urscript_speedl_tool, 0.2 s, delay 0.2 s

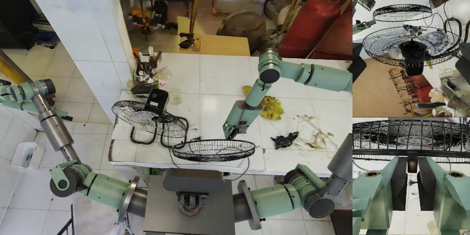R 222 776 337, -13 98 -14, -99 -14 -5, 9. L -521 876 476, 96 23 -16, -20 95 22, 75. Camera 1235, 0 88 48, 100 0 0

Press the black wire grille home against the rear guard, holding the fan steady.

speedl(in_tool([0.005, 0.059, 0.012, -0.11, 0.01, 0.03]), a=5) # right
rq_move(255) # right
speedl(in_tool([0.000, 0.000, 0.000, 0.00, 0.00, 0.00]), a=5) # left
rq_move(0) # left
